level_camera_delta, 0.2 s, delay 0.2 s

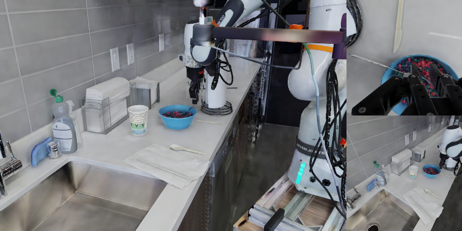R 95 427 1246, 4 98 18, -26 18 -95, 24. Camera 555, 0 37 93, 100 1 0

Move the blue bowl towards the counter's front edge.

R413515424523490494499
